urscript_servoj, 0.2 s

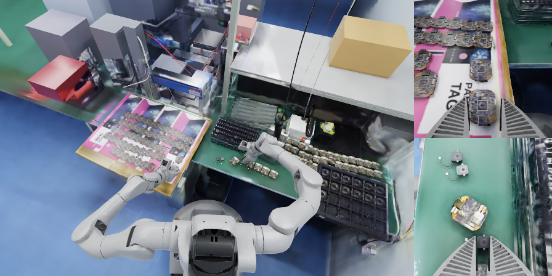R joints -5 -50 -82 -86 21 -45 50, 584 -217 22, 16 22 -96, 94 -33 8, 19. L joints 86 65 4 -130 -78 48 25, 481 230 59, 60 -22 -77, -35 -94 0, 53. Camera -145 30 1332, 57 0 -82, 3 -100 2
servoj([-0.0893, -0.8764, -1.4270, -1.4942, 0.3646, -0.7874, 0.8689]) # right
rq_move(215) # right
servoj([1.5013, 1.1360, 0.0633, -2.2654, -1.3533, 0.8330, 0.4395]) # left
rq_move(143) # left

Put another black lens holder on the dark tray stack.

servoj([-0.0849, -0.8755, -1.4276, -1.4953, 0.3644, -0.7901, 0.8725]) # right
rq_move(235) # right
servoj([1.5026, 1.1367, 0.0606, -2.2690, -1.3531, 0.8323, 0.4446]) # left
rq_move(141) # left
